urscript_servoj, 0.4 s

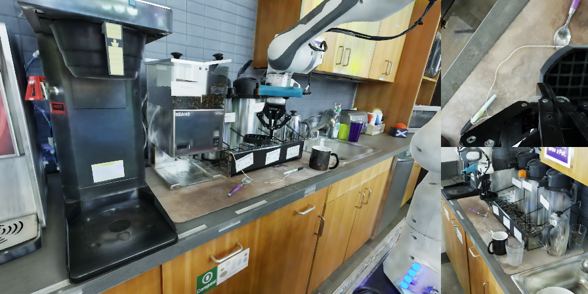R joints -14 -10 12 -132 5 122 47, 481 -3 334, -2 4 -100, 79 62 1, 2. Camera -17 631 504, 75 -60 -27, -61 -79 5
servoj([-0.2443, -0.1675, 0.2128, -2.3029, 0.0862, 2.1277, 0.8170])
rq_move(251)

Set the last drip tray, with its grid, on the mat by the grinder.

servoj([-0.0720, -0.1433, 0.3622, -2.3112, 0.0990, 2.2086, 0.7587])
rq_move(254)
